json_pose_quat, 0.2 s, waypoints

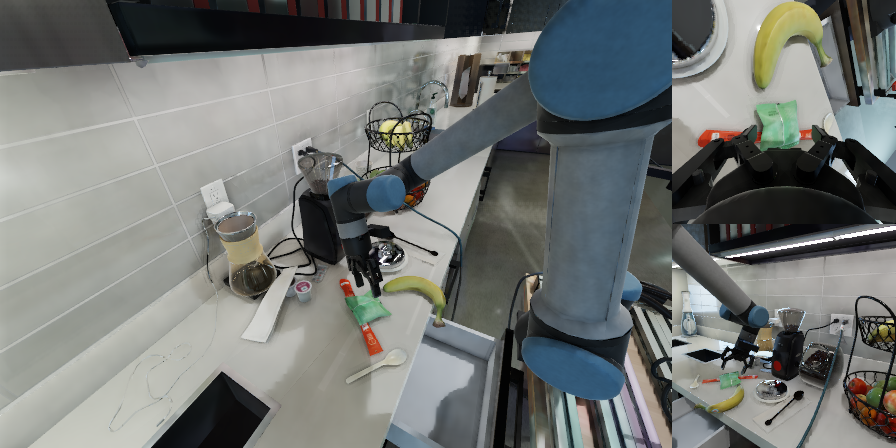R 424 61 65, -34 25 -91, -74 53 42, 85. Camera 228 529 607, 43 -72 -55, -88 -47 -7
{"arm": {"position": [0.424, 0.061, 0.065], "rotation": [0.097, 0.448, -0.868, -0.192], "gripper": 0.085}}

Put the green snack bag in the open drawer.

{"arm": {"position": [0.422, 0.062, 0.061]}}
